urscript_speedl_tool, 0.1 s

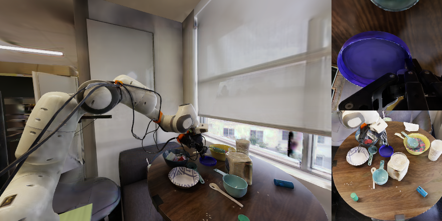R 222 339 700, 34 93 13, -36 0 93, 4. Camera 403, 0 8 100, 100 2 0

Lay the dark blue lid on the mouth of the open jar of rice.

speedl(in_tool([-0.104, -0.024, -0.201, 0.00, 0.00, 0.00]), a=5)
rq_move(255)
